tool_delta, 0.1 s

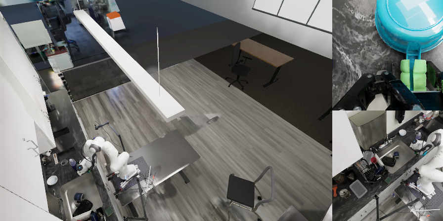R -1030 2220 1047, -10 92 37, 99 9 6, 53. Camera 2381, 0 72 69, 100 0 0

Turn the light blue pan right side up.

R503504492503527504501
